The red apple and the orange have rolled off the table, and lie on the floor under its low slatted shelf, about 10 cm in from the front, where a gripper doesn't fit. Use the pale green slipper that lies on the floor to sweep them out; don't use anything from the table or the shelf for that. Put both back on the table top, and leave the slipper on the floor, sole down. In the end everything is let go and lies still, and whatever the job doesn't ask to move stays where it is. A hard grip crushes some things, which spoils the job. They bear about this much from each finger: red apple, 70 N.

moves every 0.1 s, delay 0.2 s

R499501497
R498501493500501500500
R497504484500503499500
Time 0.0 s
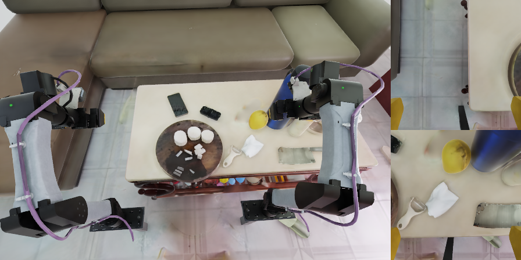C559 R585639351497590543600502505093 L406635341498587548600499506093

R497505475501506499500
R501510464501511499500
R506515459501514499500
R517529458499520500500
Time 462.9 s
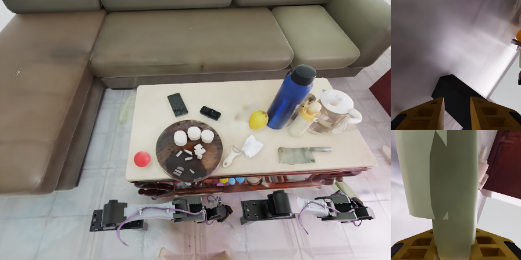C559 R734785304573546550530412537016 L555807291577561517548426546019

R503496500
R503496500
R503496500
R503496500
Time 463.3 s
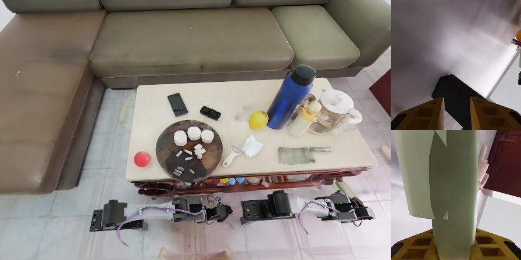C559 R734785304573546550531412535016 L555807291577561517548426546019

R503496500
R502497499
R500498498500500498490
R495501497501499496490
R491502496502498494490
R485505495502498494490
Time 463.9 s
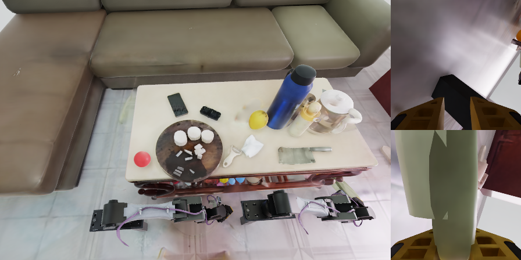C559 R735784305574545550530411535016 L555807291577561517548426546019

R480510492503498494490
R480509490503499495490
R486499491503498492490
R489499494500498493490
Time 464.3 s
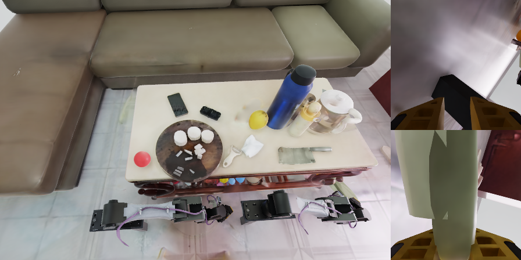C559 R731786304574540553525409533016 L555807291577561517548426546019

R494500497497497495490
R495505498495498497490
R495509497494499499490
R493514496494501501490
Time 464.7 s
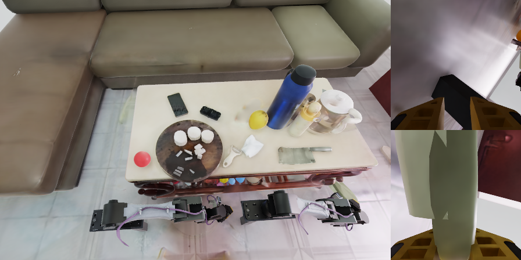C559 R729785303575536555520408533016 L555807291577561517548426546019

R492519495494504504490
R491522495494505505490
R489525494494506506490
R489524494495505506490
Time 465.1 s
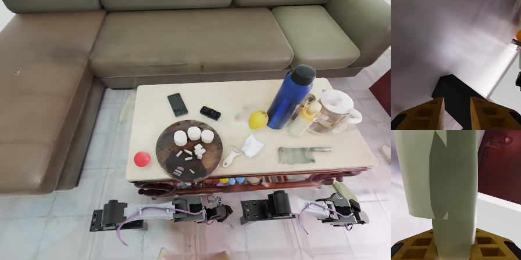C559 R730785302576536555518408535016 L555807291577561517548426546019

R488523496496504506490
R489520497496503506490
R489520497497503506490
R489519498497502505490
